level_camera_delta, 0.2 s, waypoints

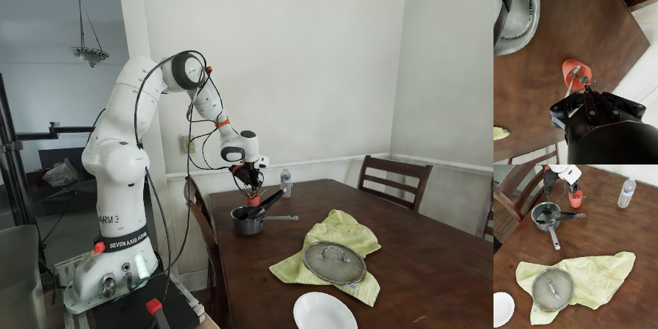R 24 360 1048, 5 90 44, -59 -32 74, 2. Camera 483, -1 21 98, 100 4 0

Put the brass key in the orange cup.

R506513504502498499498
